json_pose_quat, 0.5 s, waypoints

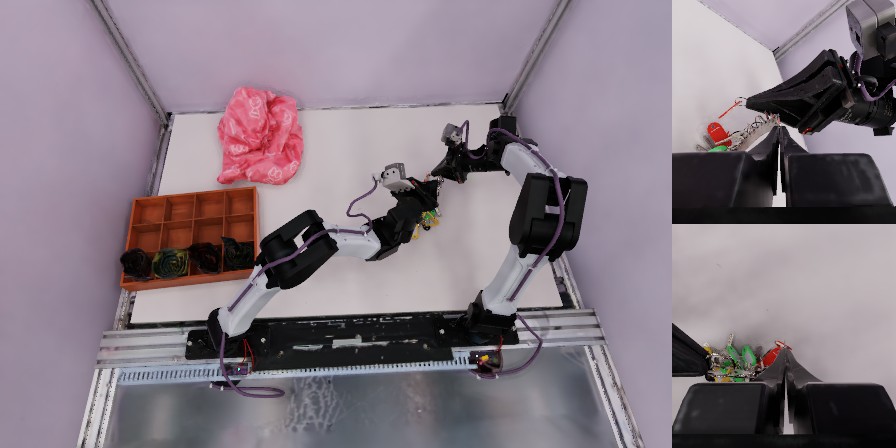R 414 -250 108, 33 81 -48, 93 -36 4, 2. L 352 -223 147, 89 -45 -1, -28 -57 77, 2. Camera -177 47 947, 47 -2 -89, -5 -100 0
{"right": {"position": [0.414, -0.250, 0.108], "rotation": [0.273, -0.703, -0.497, -0.428], "gripper": 0.002}, "left": {"position": [0.352, -0.223, 0.147], "rotation": [0.438, 0.694, 0.147, 0.551], "gripper": 0.002}}

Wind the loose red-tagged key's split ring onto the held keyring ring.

{"right": {"position": [0.413, -0.249, 0.108], "rotation": [0.274, -0.704, -0.497, -0.428], "gripper": 0.000}, "left": {"position": [0.351, -0.218, 0.170], "rotation": [0.405, 0.739, 0.063, 0.535], "gripper": 0.000}}
